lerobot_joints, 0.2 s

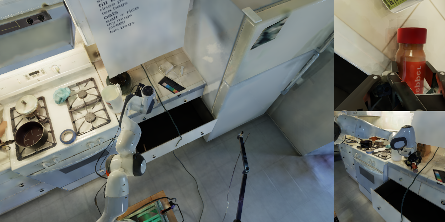R joints -27 64 -16 -46 24 129 95, 738 -490 30, 34 -13 -93, 62 -71 33, 42. Camera -61 -250 1436, 42 -20 -89, -43 -90 0
{"j1.pos": -27.3, "j2.pos": 63.6, "j3.pos": -15.7, "j4.pos": -46.3, "j5.pos": 23.5, "j6.pos": 129.3, "j7.pos": 94.9, "grip.pos": 48}

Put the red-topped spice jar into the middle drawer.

{"j1.pos": -26.8, "j2.pos": 61.1, "j3.pos": -15.9, "j4.pos": -49.5, "j5.pos": 23.6, "j6.pos": 129.9, "j7.pos": 94.3, "grip.pos": 2}
